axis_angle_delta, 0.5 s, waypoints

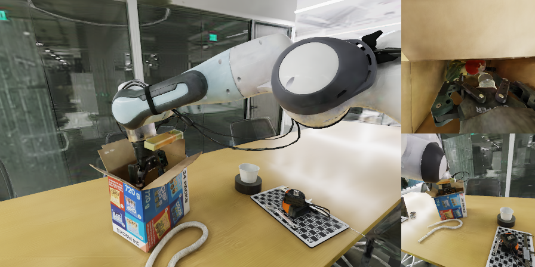R 654 347 170, -14 -11 -98, -59 80 0, 88. Camera 58 430 526, 88 -38 -29, -40 -92 -2

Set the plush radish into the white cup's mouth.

position: -0.6 -0.4 -6.8; rotation: -0.47 0.85 -0.25 2.1
